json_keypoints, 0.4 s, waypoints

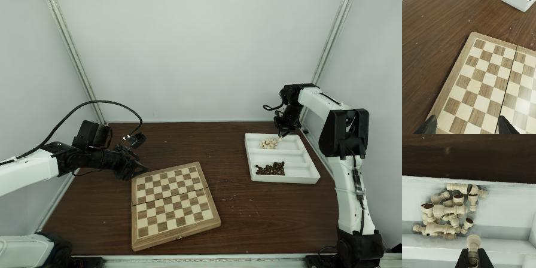R 504 -367 95, 17 1 -99, 0 -100 -1, 12. L 268 216 162, 44 -60 -67, -80 -61 2, 60. Camera -177 6 656, 78 0 -63, -1 -100 -1
{"right": {"points": [483.5, -367.3, 213.0, 503.4, -350.7, 94.8, 503.6, -382.5, 94.6]}, "left": {"points": [215.4, 287.0, 242.4, 236.3, 191.3, 162.4, 300.1, 239.9, 161.2]}}

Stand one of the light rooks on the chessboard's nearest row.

{"right": {"points": [484.1, -367.1, 213.8, 503.5, -356.5, 95.4, 503.7, -376.5, 95.3]}, "left": {"points": [215.4, 287.2, 242.5, 236.4, 191.4, 162.6, 300.0, 239.7, 161.3]}}
